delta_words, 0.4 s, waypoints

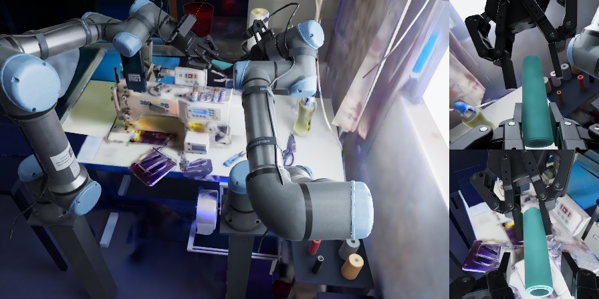R 37 637 996, -67 61 42, 53 0 85, 50. L -4 644 1022, 83 47 -29, -48 34 -81, 27. Camera 1242, 2 71 70, 100 -2 0

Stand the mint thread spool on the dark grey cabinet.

R right 0 tipaway 0 close 41 L right 0 tipaway 0 close 26
